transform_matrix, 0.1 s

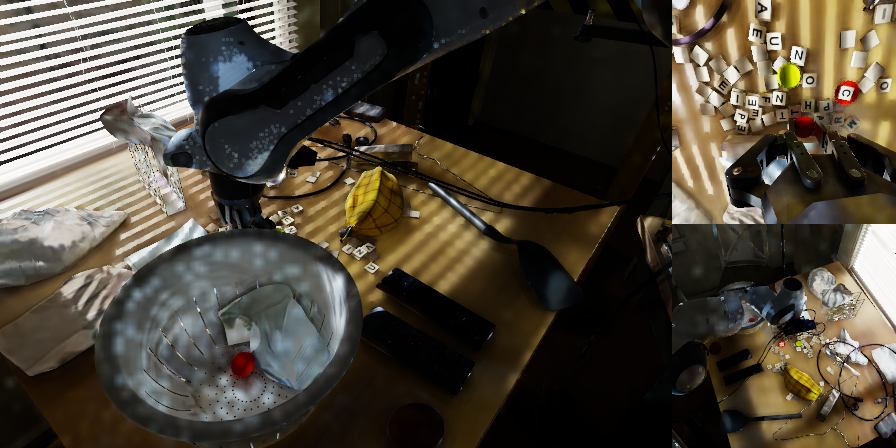R 747 3 30, 1 1 -100, -85 53 0, 34. Camera 477 476 529, 19 -74 -65, -97 -26 1
matrix: -0.529 -0.848 0.005 0.747 -0.848 0.529 0.006 0.003 -0.008 -0.001 -1.000 0.030; gripper: 0.034

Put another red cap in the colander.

matrix: -0.532 -0.847 0.009 0.744 -0.846 0.532 0.020 0.008 -0.022 0.003 -1.000 0.049; gripper: 0.000
